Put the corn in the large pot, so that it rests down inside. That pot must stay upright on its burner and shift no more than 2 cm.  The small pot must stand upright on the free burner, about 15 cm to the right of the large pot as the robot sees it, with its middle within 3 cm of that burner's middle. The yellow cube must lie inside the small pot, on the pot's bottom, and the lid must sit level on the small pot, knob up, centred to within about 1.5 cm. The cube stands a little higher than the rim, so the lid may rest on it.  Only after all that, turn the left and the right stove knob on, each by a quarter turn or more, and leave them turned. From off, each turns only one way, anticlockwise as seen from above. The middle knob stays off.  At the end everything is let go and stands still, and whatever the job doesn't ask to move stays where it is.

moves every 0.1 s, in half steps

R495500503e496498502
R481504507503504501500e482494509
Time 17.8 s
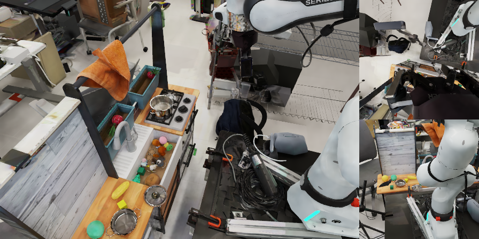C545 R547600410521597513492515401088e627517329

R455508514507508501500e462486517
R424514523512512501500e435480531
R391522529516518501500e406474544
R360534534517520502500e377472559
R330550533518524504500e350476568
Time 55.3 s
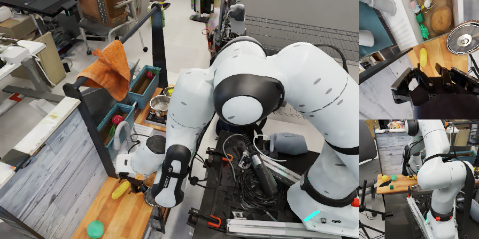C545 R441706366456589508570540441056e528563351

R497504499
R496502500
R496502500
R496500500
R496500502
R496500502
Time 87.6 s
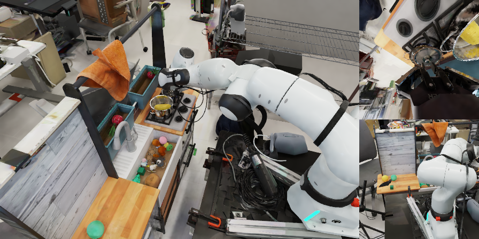C545 R479702521472588539418500443030e550609399

R528504519500508500500
R528506519500508500500
R524506517500508500500
R514504511
R504504503
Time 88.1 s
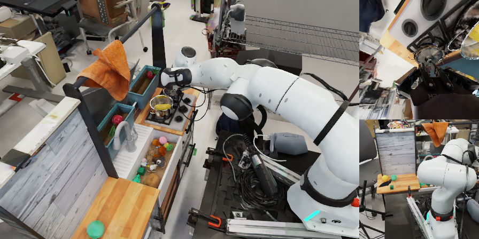C545 R483702524474588541416501446030e552609400

R499504498
R497504495
R497504495
R497504495
R498504496
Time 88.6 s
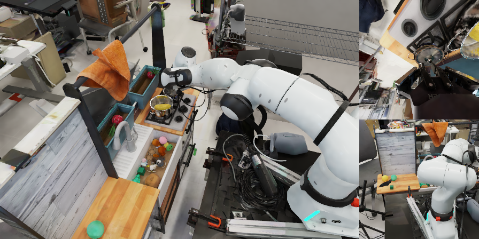C545 R483702524474588541416500446030e552610400

R500504496
R501504497
R501504497
R502504499
R502504499
R502504499
R502504499
R502504499
R502504499
R502504499
R505494493
R508484489
R519474481495500496500
R531466473490500494500
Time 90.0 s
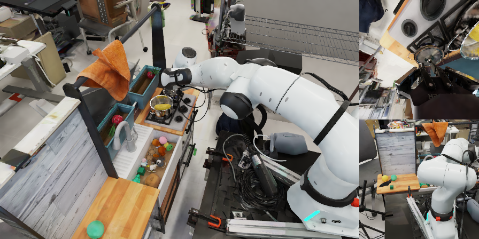C545 R483702523474587541416500447030e551608400

R557466462483500489500
R576468456477500485500
R568466461478500489500
R577470458476500488500
R585472456475502486500
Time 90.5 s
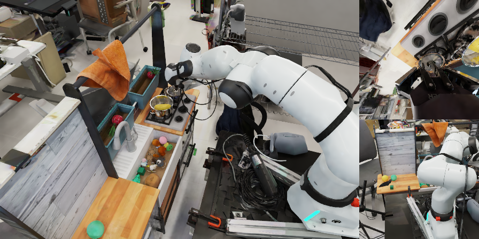C545 R494703519481593532415501447030e550597400

R580472459476502488500
R575480466477502487500
R567488472480500488500
R546504481481500489500
R530512489484500490500
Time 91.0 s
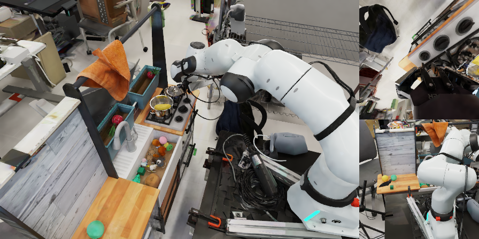C545 R505707513488598519415500447030e551593401

R515514499486502491500
R505514509492502493500
R499510516495502494500
R497506520
R494500523
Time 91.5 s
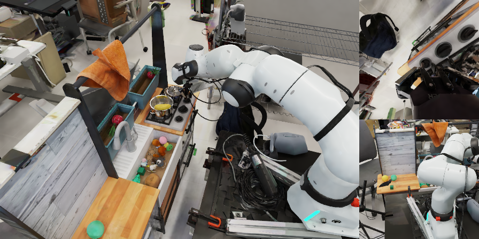C545 R507714511492599512415499447030e553599403

R494494523
R493490522
R494488519
R494488519
R496488518
